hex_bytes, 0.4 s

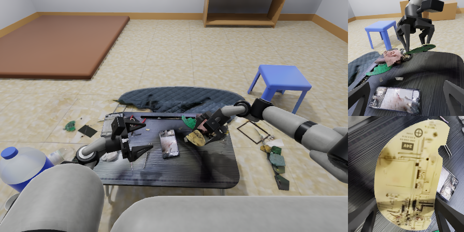R 105 546 422, -62 76 -22, -67 -36 65, 68. L -98 479 371, 91 15 38, 36 13 -92, 89. Base. Camera 656, 0 71 70, 100 0 0

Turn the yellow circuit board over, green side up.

8B380974E5F5A239A95D38848B89CB68F8CF866033800800800
